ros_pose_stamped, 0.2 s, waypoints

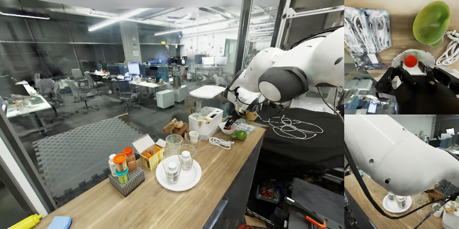R 600 -506 43, 42 0 -91, 1 100 0, 51. Camera 267 383 541, 64 -66 -40, -73 -68 -5
pose: {position: {x: 0.5998, y: -0.5057, z: 0.0429}, orientation: {x: 0.003, y: 0.977, z: -0.001, w: 0.213}}
gripper: {position: 0.0508}

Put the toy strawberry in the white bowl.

pose: {position: {x: 0.5960, y: -0.5046, z: 0.0520}, orientation: {x: 0.003, y: 0.977, z: 0.000, w: 0.213}}
gripper: {position: 0.0502}
